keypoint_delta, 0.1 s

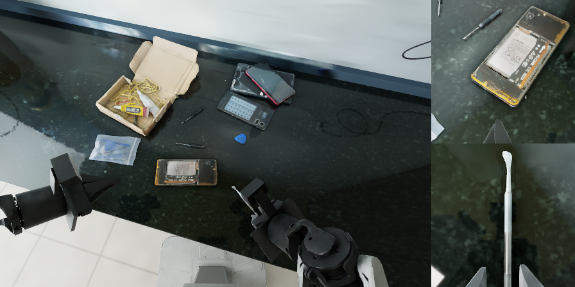R 99 484 21, -26 91 32, 77 0 63, 21. L -208 415 82, 65 61 44, 57 -1 -82, 0. Camera 524, 0 93 38, 100 0 0

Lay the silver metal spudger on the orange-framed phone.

R498510501497499501505499506 L500500500
